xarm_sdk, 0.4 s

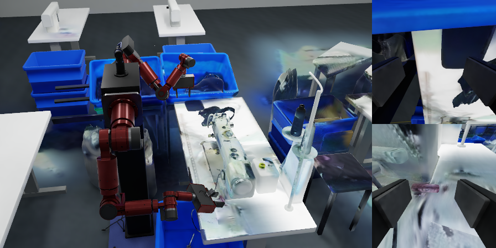R 424 -484 29, 88 19 -44, 21 -98 0, 58. L 373 429 104, -1 -2 -100, 100 2 -1, 78. Camera 116 -1555 1228, 11 82 -56, 99 -14 0
right.set_servo_cartesian([423.9, -483.7, 28.6, 179.8, -63.8, 12.5])
right.set_gripper_position(630)
left.set_servo_cartesian([372.7, 429.0, 104.2, -179.6, 1.3, 90.9])
left.set_gripper_position(847)

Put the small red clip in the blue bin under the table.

right.set_servo_cartesian([428.5, -468.6, 23.9, 180.2, -63.9, 12.5])
right.set_gripper_position(625)
